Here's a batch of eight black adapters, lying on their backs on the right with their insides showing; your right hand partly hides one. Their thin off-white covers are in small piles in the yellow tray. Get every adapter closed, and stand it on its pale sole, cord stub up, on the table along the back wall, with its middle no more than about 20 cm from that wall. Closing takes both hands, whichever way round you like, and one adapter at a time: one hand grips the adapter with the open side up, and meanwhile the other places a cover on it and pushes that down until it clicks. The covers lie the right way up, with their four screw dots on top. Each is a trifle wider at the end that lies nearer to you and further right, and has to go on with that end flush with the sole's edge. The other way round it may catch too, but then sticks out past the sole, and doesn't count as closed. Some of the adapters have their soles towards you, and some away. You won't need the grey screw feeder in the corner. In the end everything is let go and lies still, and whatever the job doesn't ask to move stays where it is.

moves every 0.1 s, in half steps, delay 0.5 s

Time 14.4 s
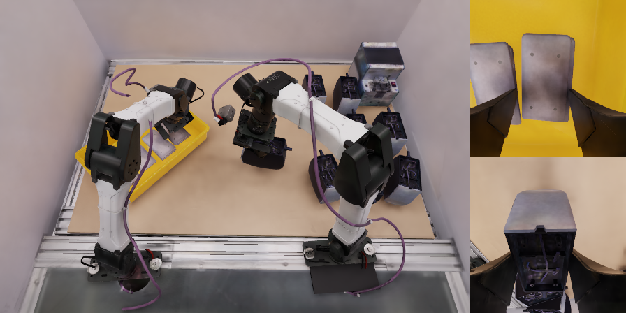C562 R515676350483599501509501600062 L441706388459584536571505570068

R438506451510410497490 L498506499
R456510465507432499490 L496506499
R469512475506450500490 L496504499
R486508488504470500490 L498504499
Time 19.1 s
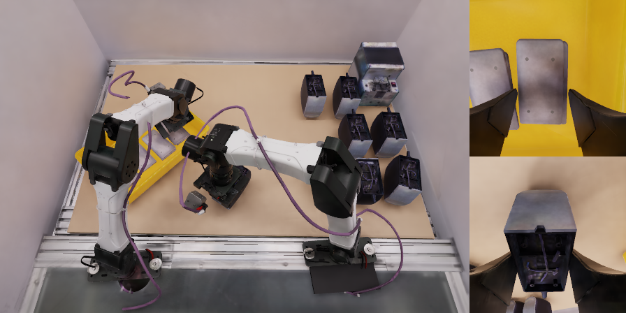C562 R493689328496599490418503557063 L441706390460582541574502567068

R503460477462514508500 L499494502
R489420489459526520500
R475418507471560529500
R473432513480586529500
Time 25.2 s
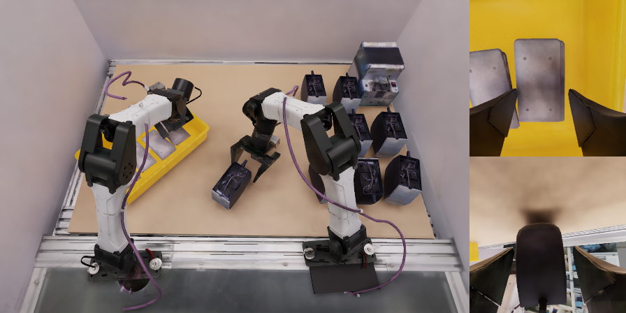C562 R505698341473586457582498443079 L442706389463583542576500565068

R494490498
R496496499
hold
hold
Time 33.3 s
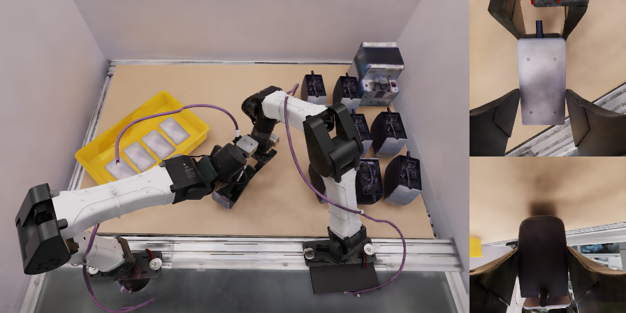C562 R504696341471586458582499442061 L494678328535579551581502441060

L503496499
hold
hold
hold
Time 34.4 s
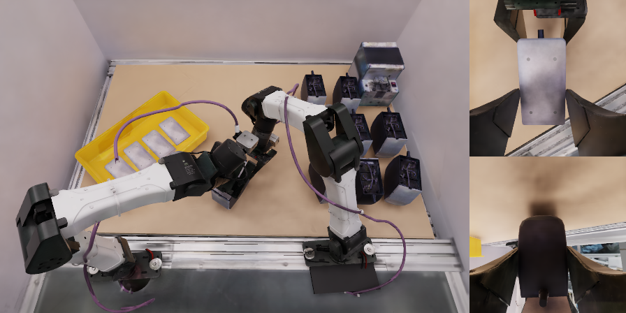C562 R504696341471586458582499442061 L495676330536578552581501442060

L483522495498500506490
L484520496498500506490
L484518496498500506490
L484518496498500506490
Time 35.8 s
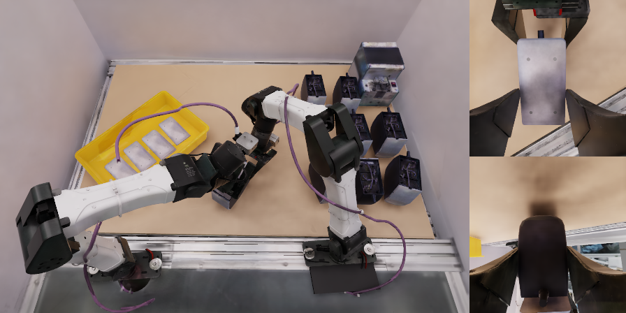C562 R504696341471586458582499442061 L495678330537577552581501442060

hold
hold
hold
hold
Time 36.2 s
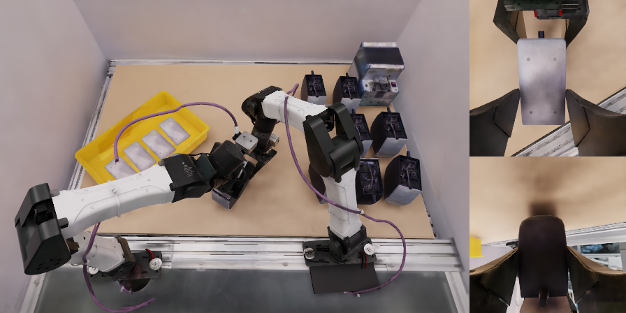C562 R504696341471586458582499442061 L495677330537577552581501442060

hold
L497504497
L497504497497500501490
L497506497
L497504497
L499504497
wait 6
L500500500
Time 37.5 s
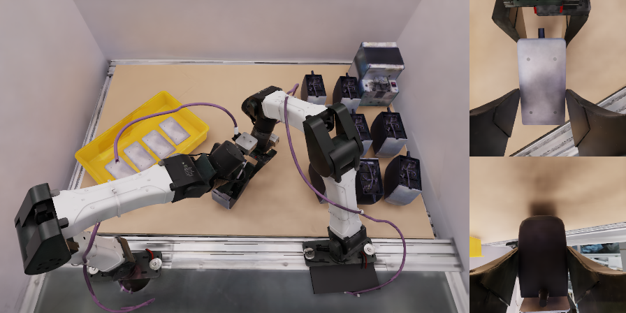C562 R504696341471586458582499442061 L495678330537577552581501441060

L500502500
L501506503
L503508503500498500490
L503508503
L503510503
L498516499499498502490
L493520495498498506490
L478538485490500515490
L463554474485500522490
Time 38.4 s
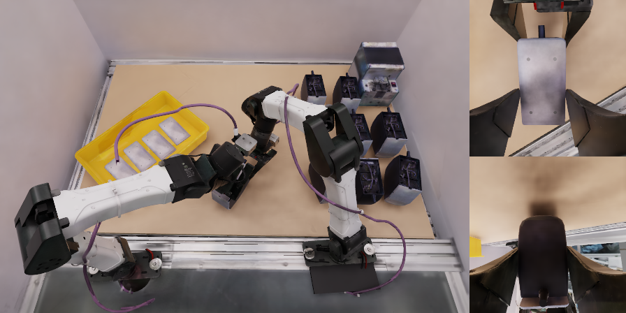C562 R504696341471586458582499442061 L494679329536578551581501441060

L447574461477502532490
L431592451471502540490
L420606442465502549490
L405622431460502555490
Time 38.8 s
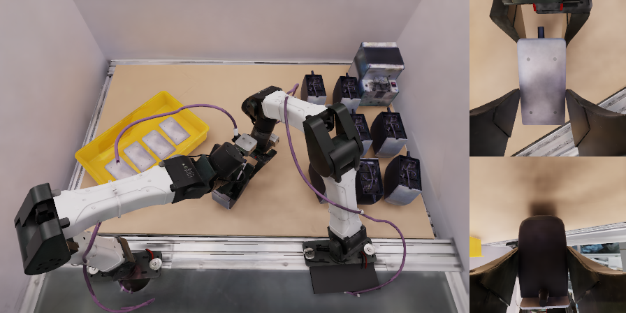C562 R504696341471586458582499442061 L495679330537577552581501441060

L401626430459502559490
L396630426456502562490
L398624427458504561490
L398620427458504561490
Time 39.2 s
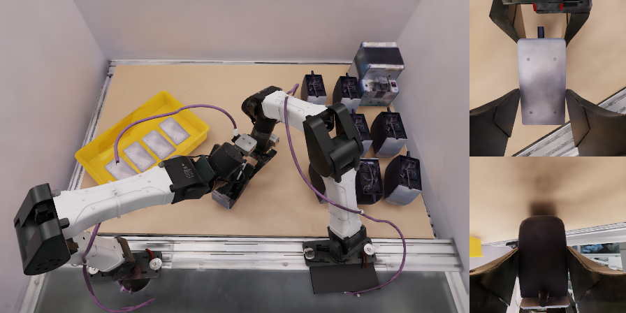C562 R504696341471586458582499442061 L495679330537577552581500441060

L398620427458504561490
L398622427458504561490
L411606436464504552490
L425590446469504546490
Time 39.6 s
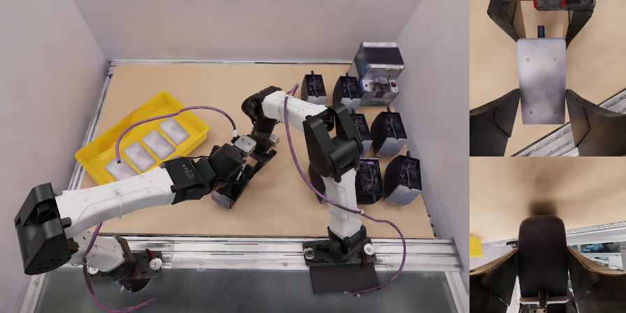C562 R503696341471586458581499442061 L494681329537577552582500442060

L453556468482502529490
L481522488492500514490
L492506499499500508490
L505492509504498501490
L505494504
L503494503
L503496503501500503514
L503496503501500503509
L503496503501500503507
L505494504
L507494505
L508492507
L508494507
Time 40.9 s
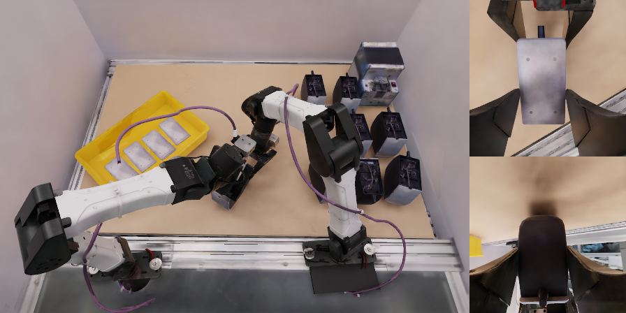C562 R503696341471586458581499442061 L494681329537578552582500442065

L505498504
L501504503
hold
hold
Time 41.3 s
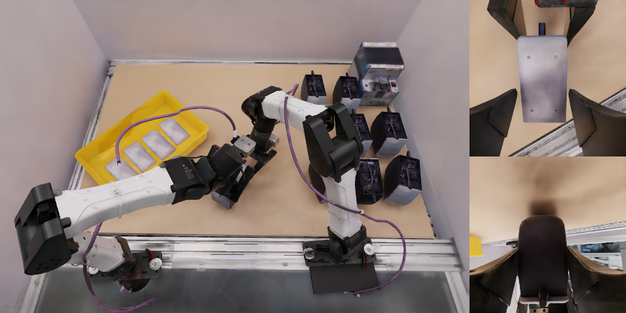C562 R503696341471586458581499442061 L494680329536578551582500442069

hold
hold
R501502503502498501529 L500500500500500500511
R501502503502498501529 L500500500500500500511
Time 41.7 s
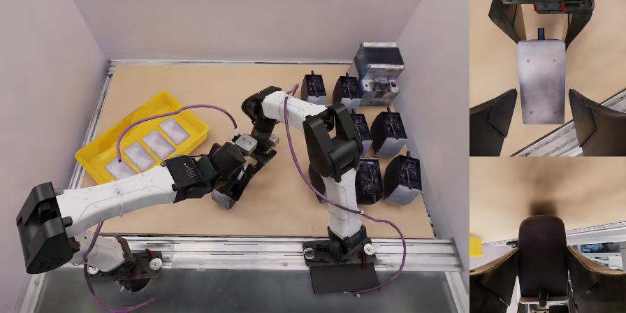C562 R503696341471586458581499442061 L495680330536578552582501442069

R501502503502498501525 L500500500500500500509
R501496503
R499492502
R499492502
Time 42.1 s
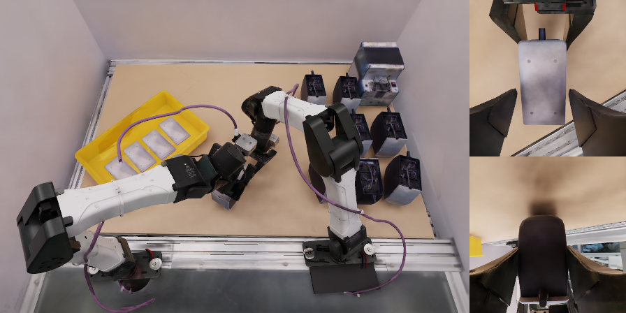C562 R503696341471586458581499442063 L495680330536578552582501443071

R499492502
R514486508504500495500
R527480513507498488500
R547460534515500478500
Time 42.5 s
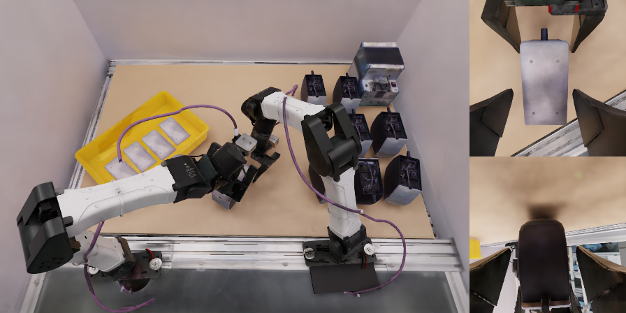C562 R504697341472586457582498443088 L495680330536578552582501443079

R559438552525500469500
R561408568543500463500 L499500497
R563390569554502457500 L498502495497502501500
R559376563563498456500 L491514490488502508500
R553372560567496456500 L485528483479502515500
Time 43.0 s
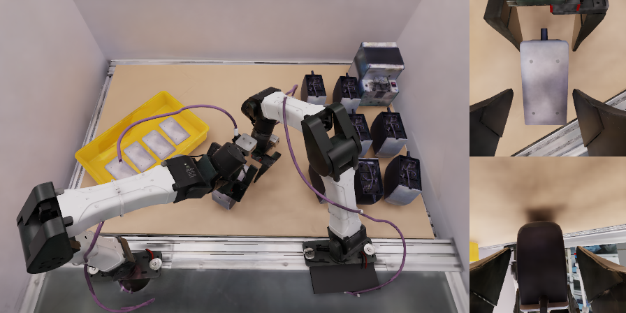C562 R506697341477588458583495444088 L495680330536578552582501443079

R561398579564484463500 L480540475461504527500
R570426599558476469500 L474552468445502536500
R594456631554470474500 L473544472433500544500
R611472657550464477500 L471536469425500547500
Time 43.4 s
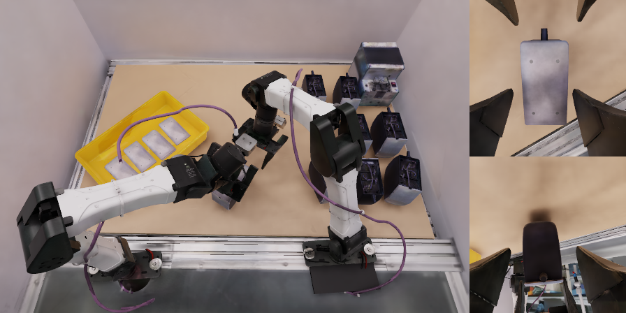C562 R512686352491597479583496445088 L494680330535578552582501443079

R619484675551460482500 L474524468422500548500
R615488685554456483500 L473518465420500550500
R608492686554454485500 L475516471426498545500
R602490686555452486500 L480516475429498543500
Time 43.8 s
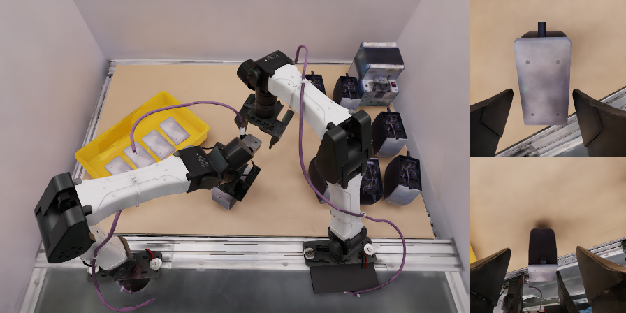C562 R518674362505600507589499454088 L494685330523590537581503442079

R603492682555452488500 L484522481444498531500
R605490683556454490500 L489522485457498521500
R602490670552456493495 L483518478471498514500
R598496658548460493495 L485508479480498507500
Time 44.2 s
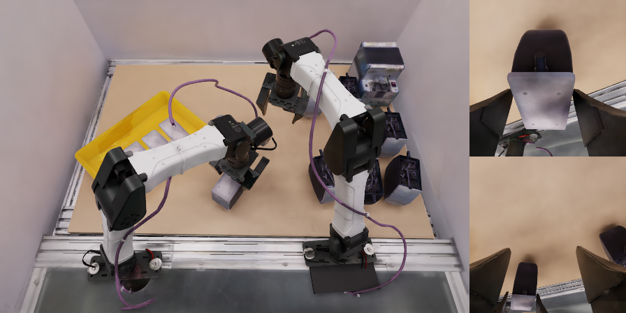C562 R537673384508596527595501470088 L497688334503599510582503442079

R575500623536470495500 L486500477485498505500
R557498594527480498500 L485498479486498503500
R528482565522488500500 L487498480486498503500
R511470552521492502500 L487498480486498503500
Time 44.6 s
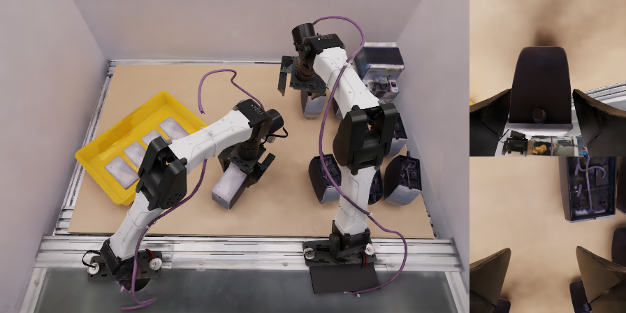C562 R552674404506589545599501486088 L500693336493600495582502443079

R502466542521496502500 L487498480486498503500
R503468540519498501500 L485498479486498503500
R505468536518500503500 L486498481488498504500
R503470536516500502500 L488500487490498503500
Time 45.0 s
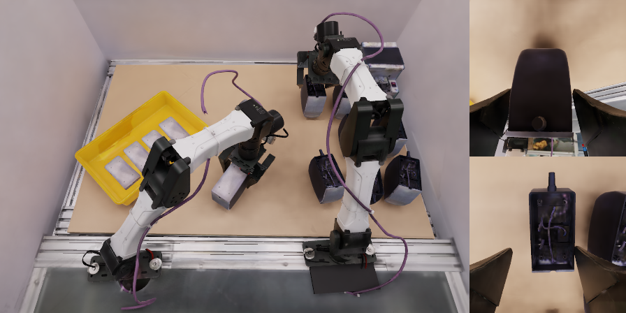C562 R566679417502585553600499499084 L499694336492599493582502442079

R504474532516500502500 L491500490494498504500
R506484524510502502500 L494502493
R504498510 L498504495
R503502503 L499504497
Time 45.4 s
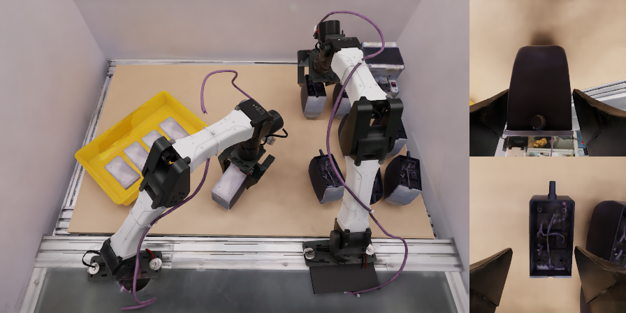C562 R565679418501584555600498501084 L499694335492599490582501442079

R501504498 L500504500
L500504500
R500502496 L500504500
R499502497 L500504500
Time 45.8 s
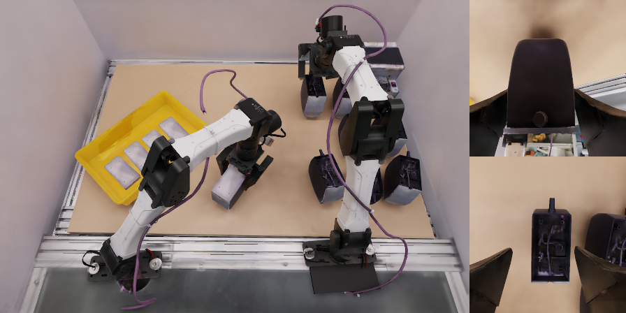C562 R566675422500579561600499501084 L498693334491599487582500443079

R499502497 L500504500
R499502497
R500502496
R500502496
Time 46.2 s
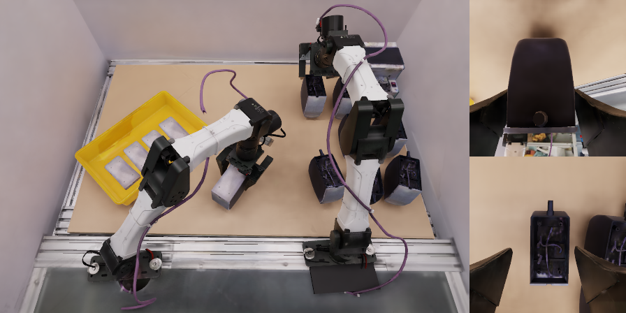C562 R566675423500579561600499501084 L498693334491599487582500443079

R500502496
R500502496
R499502497
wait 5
R502504490494500500500 L500500500501500498461
R506510481487502499500 L500500500501500498461
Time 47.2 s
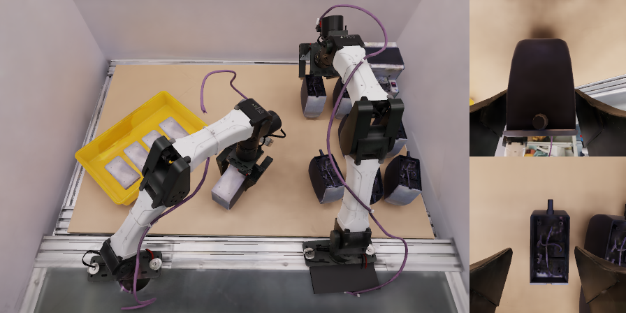C562 R566675422500580560600499501084 L498693334491599486582500443079

R509520482485504500500 L502500501501500498471
R511528483485506500500 L502498501501500498479
R512544492491506501500 L502498501501500498479
R512554498496504500500 L502498501501500498479
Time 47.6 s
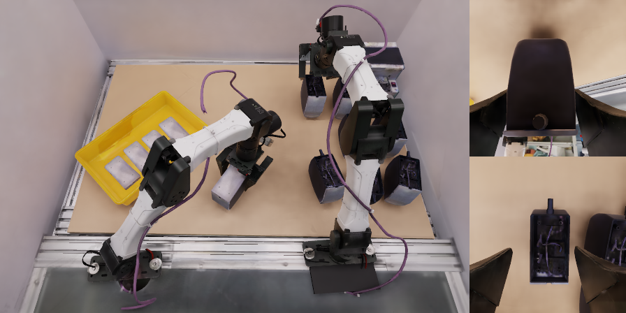C562 R566675422500580560600499501084 L497694334491599486582500443069

R510560497 L500472500507500494490
R508566497498502499500 L496446499513500490490
R506550496498502499500 L492406514529500477490
R505532498500502500500 L485366533543498468490
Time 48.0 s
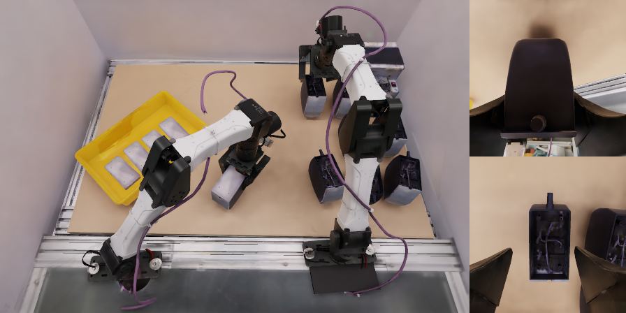C562 R566677421500583556600500500084 L498694333491599486582499443062

R506516500 L465336566554494462490
R507514499 L450308592560492457490
R506512496 L427302617560486457490
R506510496 L410310632561486462490
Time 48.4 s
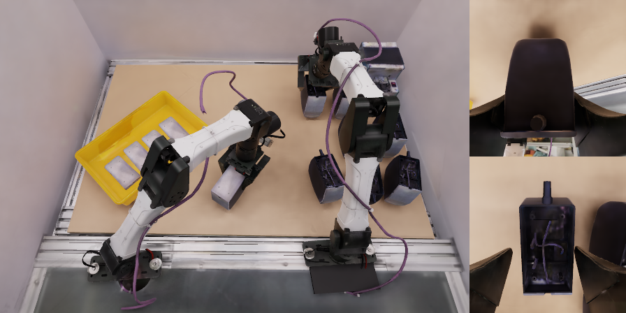C562 R567687419501586551600500499084 L497694333492599487582499443062

R506510496 L410320643566486464490
R506506496 L423318652573490463490
R504498500 L426308677589492456490
R502494501 L422296704604492449490
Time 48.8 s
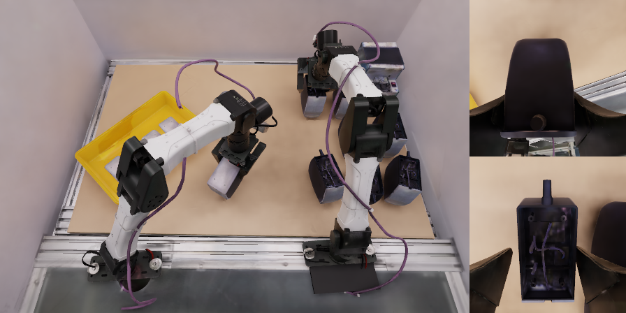C562 R567688419501586552600500498084 L493678343508599507585497447062

R499492502 L411292710615490449490
R499490502 L404294707623488452490
R500490500 L404298690623488461490
R500490500 L411290682626492465490
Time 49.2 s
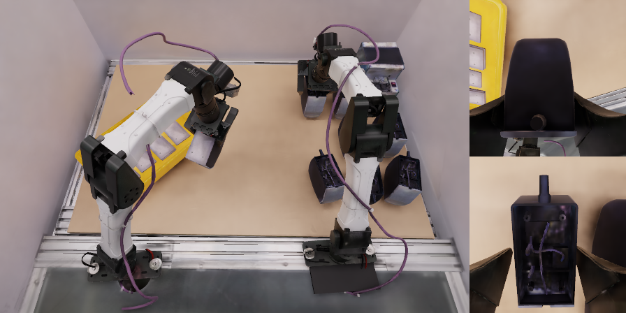C562 R568691418501586551600500498084 L478669359512597522590498456062

R500490500 L414270681631494469490
R500490500 L410242680641492471490
R500490500 L402216674648490476490
R500490500 L396198667654490482490
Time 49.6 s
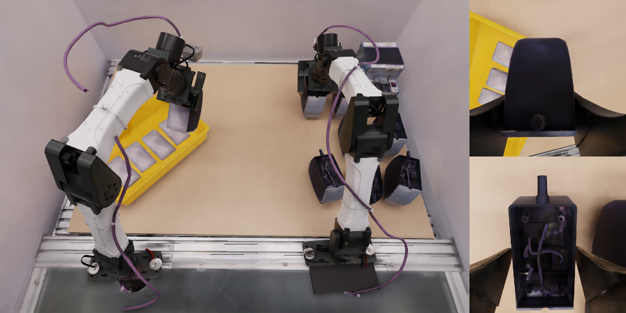C562 R568691418501586551600500498084 L460661384519583552595498468062

R500492500 L390192661657488486490
R500492500 L380192659659486491490
R500494500 L373208654659484495490
L364230650660482498490
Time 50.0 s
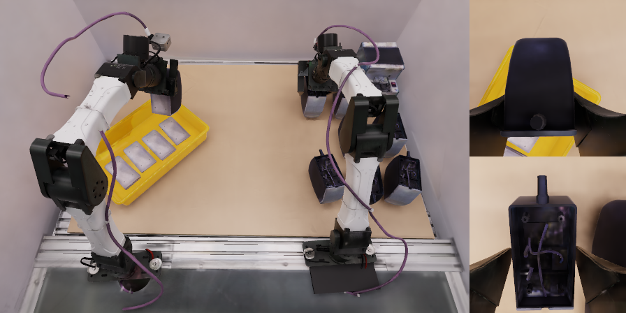C562 R568691418501586551600500498084 L443663402518567572597497478062

L368274634653482499490
L372306619651482500490
L383340602644484502490
L396366592639486502490
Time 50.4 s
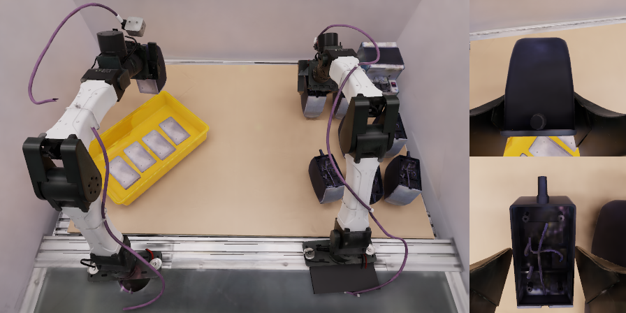C562 R568690419501586552600500498084 L429653419514540591599498486062

L409380582630488503490
L418396575623490504490
L426400565617492504490
L434402556610492505490
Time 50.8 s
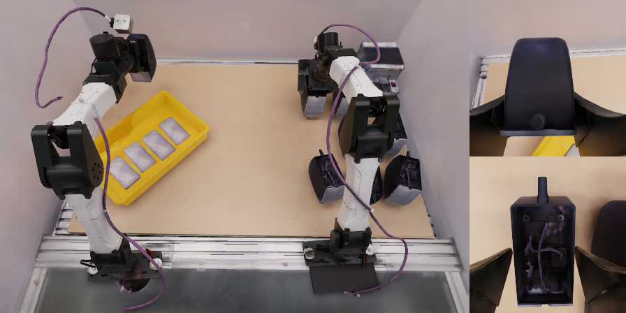C562 R568690419501586552600500498084 L420658430509528596600500491062

L443392544604494505490
L453376535599496505490
L465356527592498507490
L478328523588498507490
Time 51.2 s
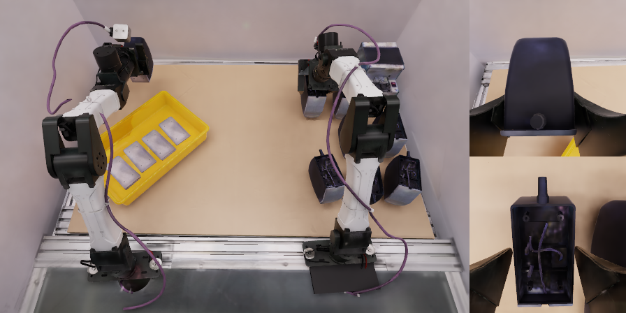C562 R568690419501586552600500498084 L414668438505518598600500495062

L487326523573500506490
L500500500500500500490
L500500500500500500490
hold
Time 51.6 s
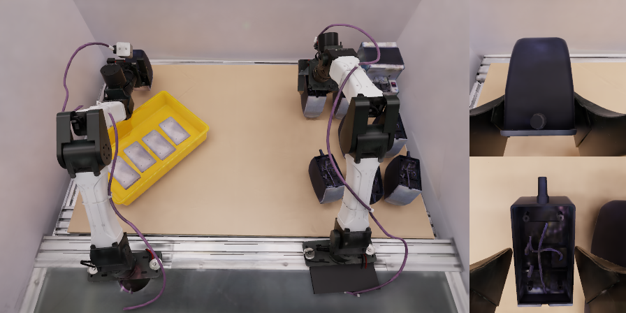C562 R568690419501586552600500498084 L409685441502516599600499498062

L499494502
L500494500
L500494500
L500494500
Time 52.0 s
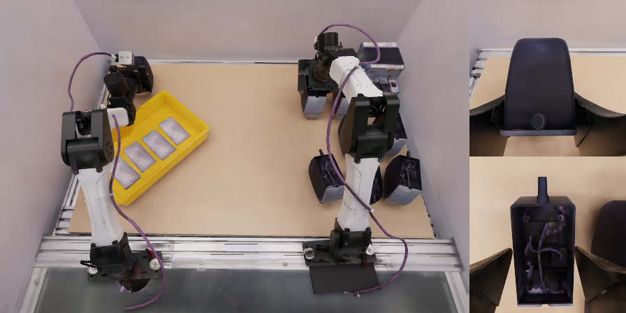C562 R568690419501586552600500498084 L408690442502513599600499498062

L499494502
L500494500
L500494500
L499496502
R500498500500500500460 L499494502502500501527
R499500502500500500460 L499496502502500501527
R500500500500500500469 L499496502502500501524
R497500501501498503480 L499488504
R497500501501498503480 L500484504
R497500501501498503480 L499484504
L500484504
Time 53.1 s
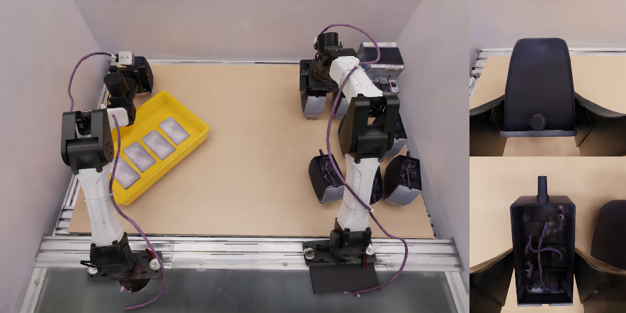C562 R568690418502586552600499497062 L408691441502515599600499498086

R498454516513500501490 L500484504
R498406532523500501490 L500486504
R495354535534504501490 L500486504
R491302539545506501490 L501490503
R468298526555514503490 L499492502
R447306504559520502490 L499496502
